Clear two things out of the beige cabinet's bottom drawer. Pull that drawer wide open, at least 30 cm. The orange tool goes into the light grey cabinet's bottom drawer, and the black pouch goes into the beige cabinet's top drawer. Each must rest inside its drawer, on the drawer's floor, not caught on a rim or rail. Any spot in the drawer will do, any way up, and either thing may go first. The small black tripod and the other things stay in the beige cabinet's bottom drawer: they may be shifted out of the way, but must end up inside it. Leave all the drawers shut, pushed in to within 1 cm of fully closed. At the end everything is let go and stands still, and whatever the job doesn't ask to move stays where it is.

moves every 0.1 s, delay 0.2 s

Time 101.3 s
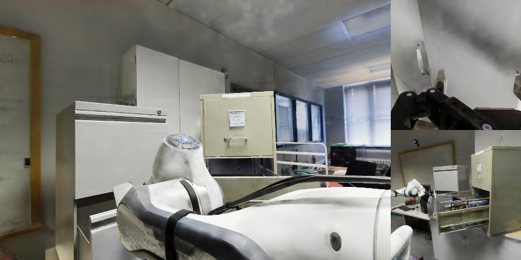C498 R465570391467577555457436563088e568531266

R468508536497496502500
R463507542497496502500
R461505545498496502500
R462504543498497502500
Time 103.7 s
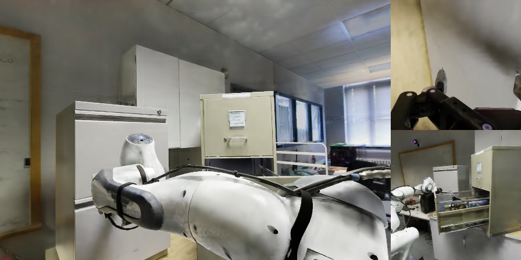C498 R433567427465577553454437562087e542537309

R525490476495500500500
R519507488495500499500
R516514497496501499500
R513514498496501499500
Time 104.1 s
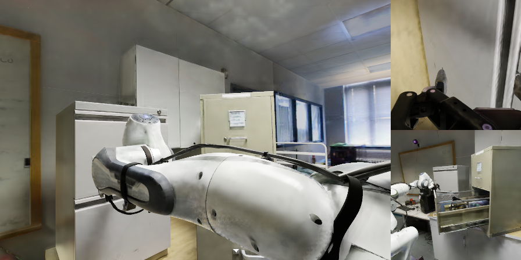C498 R437554419463575555456434561087e547532301

R511511496497500499500
R508508495497500499500
R505504495
R502501496
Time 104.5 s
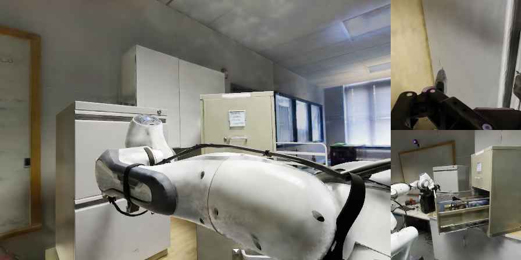C498 R440557420465577554456436562087e547531300

R501500498
hold
hold
hold
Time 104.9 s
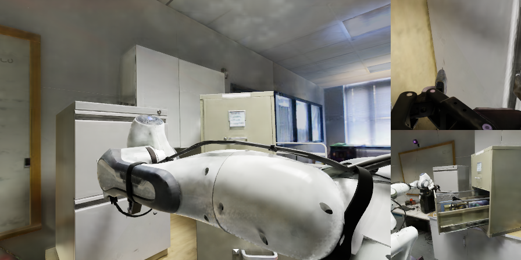C498 R441557419465578552456437564087e549530300

R498500501
R498499502
R499499502
R499499502
R499498502
R504489503501498499500
R510479504501497497500
R521460505501496494492
R530445504500494492492
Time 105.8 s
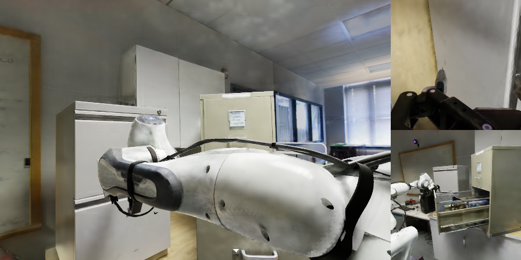C498 R442557419465578552455437563087e549529300

R535437505499493490488
R538436506499492490495
R540443511499491490492
R541451516499491490500
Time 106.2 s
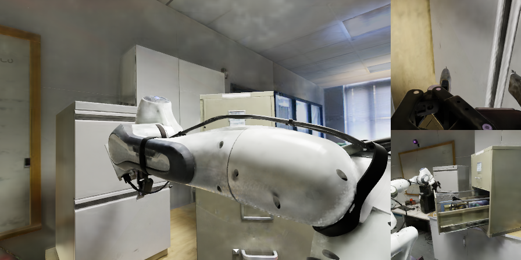C498 R450543421469579552447440560076e553524303

R540464519500492490500
R538474522500492491500
R532482519501493492500
R530489520501494493500
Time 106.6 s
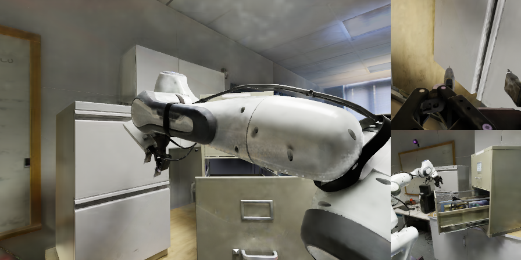C498 R463528427472582549438445556070e558518310

R531492522501494493500
R532494524501494493500
R534495526501494493500
R535495526500493493500
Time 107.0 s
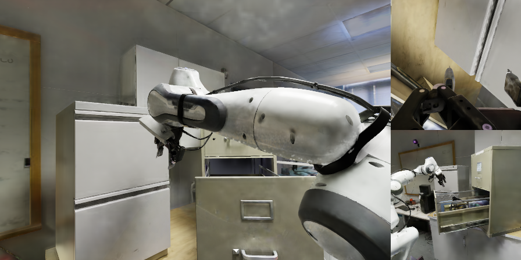C498 R475524436474583549431449551070e561514315

R534496526500493493500
R534496526500493493500
R532496526500493493500
R532496525500492493500
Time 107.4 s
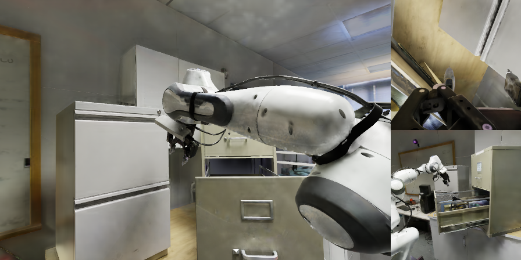C498 R486522445476584549426452547070e564513319

R532496525500492493500
R532496525500492493500
R532496524500493493500
R533497523500493493500
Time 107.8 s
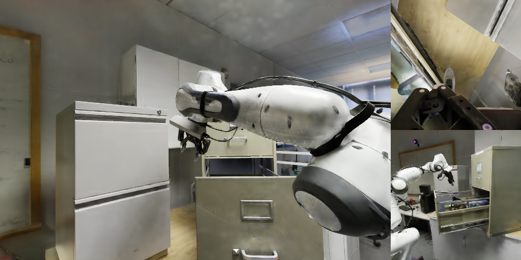C498 R499521456478585548420456541070e567511326

R534498522499493492500
R533500519499493492500
R535501518499493490500
R536502516498492489500
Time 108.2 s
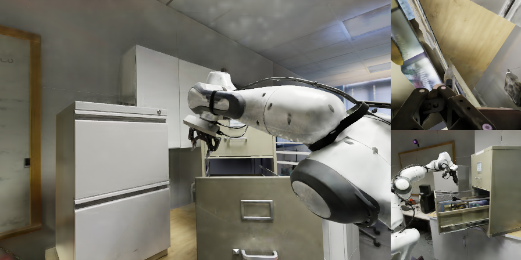C498 R509520463480586547416460537070e569511331

R534503513498493489500
R536506509497493488489
R539509505496493487489
R537510501495493487492
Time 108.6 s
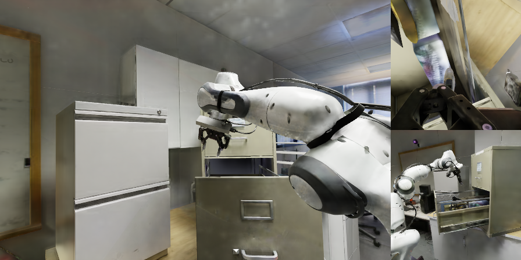C498 R521520469484588545411468531069e572510336

R538514497494492486492
R539517494493492485492
R536519492493492486492
R532527492491492487500
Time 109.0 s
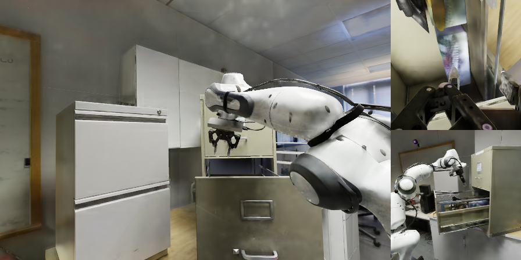C498 R535522470492591540406480526055e574510339

R528534492490492489500
R524537494489493491500
R516538495490494494500
R509535496491495496500
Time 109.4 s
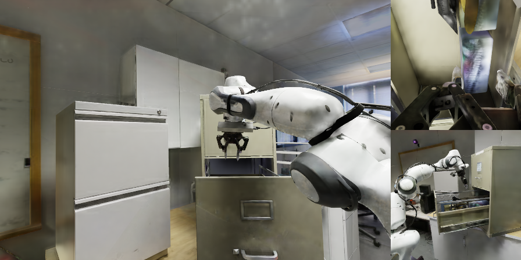C498 R545528468500594533402493520050e575510340

R504532496492496497500
R501528496493496498500
R500524497494497498500
R500521497494498499500
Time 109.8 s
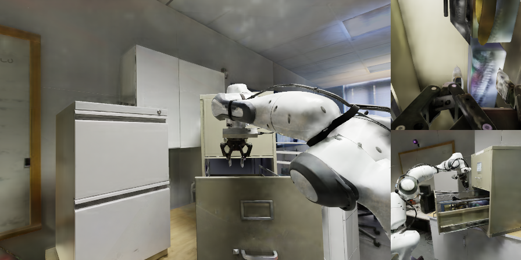C498 R549537468502597525401498516050e576510342

R500519498495498499500
R500518498495498499500
R499518498495498499500
R498518498495498499500
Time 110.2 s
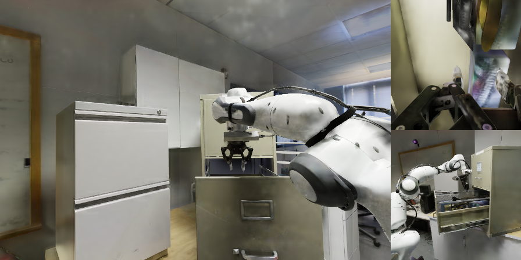C498 R550540467502598522401499514050e576511342

R497516499496499499500
R497513499
R496511500
R496510500
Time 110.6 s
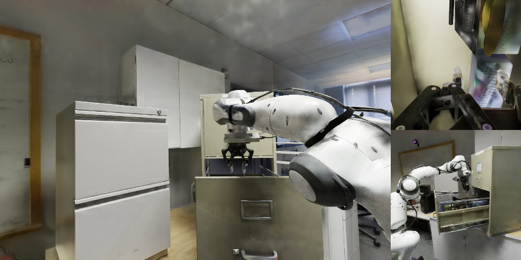C498 R550542467502598519401499513050e576511343

R496510500
R496510500
R497509501
R498506502
R500503502
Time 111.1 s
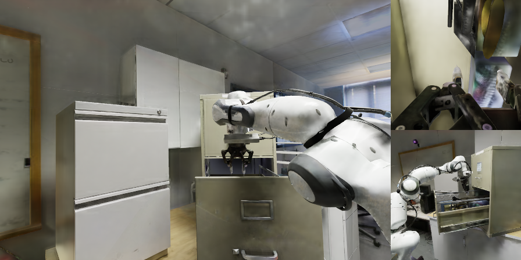C498 R549544466501598517401499513050e575511344

hold
R501497500
R501495500
R501496499
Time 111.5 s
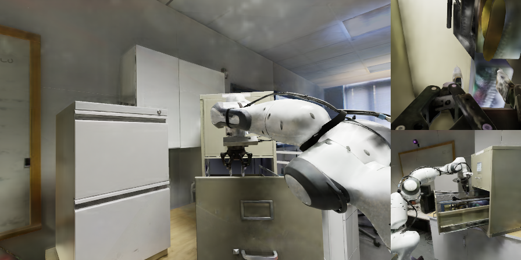C498 R549546467503599517401500513050e574512344

R500497499
hold
hold
hold
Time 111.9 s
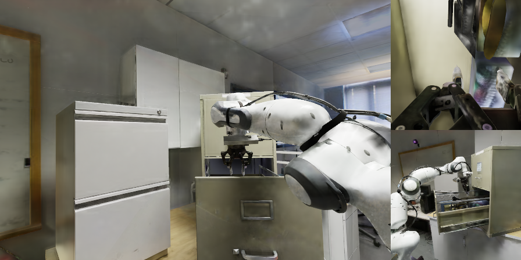C498 R550545467503598517401500513050e574512344

hold
R500507499
R501514498499500501500
R503526496498500501500
R504537496497500501500
R504544497496500502500
R503547499495500502500
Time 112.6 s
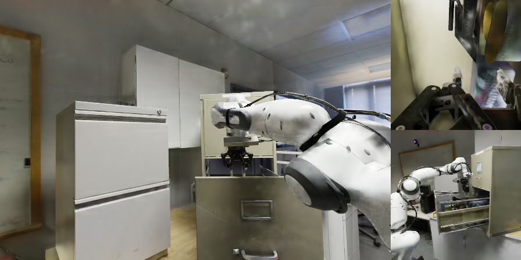C498 R550548466503599515401501513050e574512344

R502547500494500502500
R500545502494500503500
R498534505496500503500
R499530506496500502500
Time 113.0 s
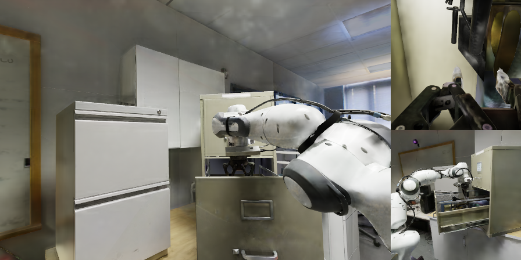C498 R551560463503600508401502514050e572513343

R498526506496499502500
R498524505496499502500
R498520504496500502500
R499517503497500501500
